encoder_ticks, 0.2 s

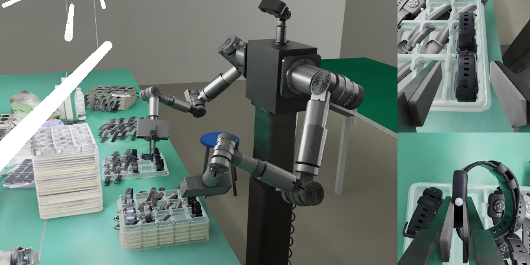R joints 130 -64 -105 -82 60 96 -63, 494 -263 100, 20 50 -84, 98 -17 13, 6. L joints -114 -67 101 -99 -73 101 65, 476 328 168, -3 -71 -70, -100 8 -4, 39. Camera 936 1619 903, -32 -88 -34, -94 34 0
3529,1322,852,1113,2734,3142,1331,6,747,1282,3194,924,1213,3199,2788,39

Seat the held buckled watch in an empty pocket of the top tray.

3540,1313,825,1098,2704,3139,1345,0,747,1282,3194,924,1213,3199,2788,38
